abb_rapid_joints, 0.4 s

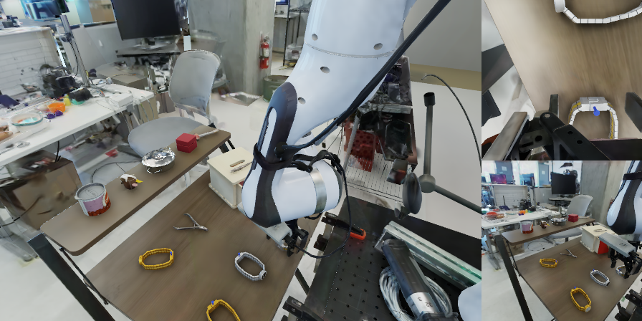R joints 12 37 -8 -140 48 175 66, 425 -35 17, 0 0 -100, 95 -30 0, 71. Camera 272 421 611, 43 -71 -56, -86 -52 0
MoveAbsJ [12.3,36.9,-8.2,-139.8,47.9,175.3,66.1], vmax, fine, tool0;
g_MoveTo 70.8;

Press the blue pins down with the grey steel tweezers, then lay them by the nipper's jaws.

MoveAbsJ [18.1,34.3,-14.3,-141.3,45.9,171.0,68.7], vmax, fine, tool0;
g_MoveTo 70.4;
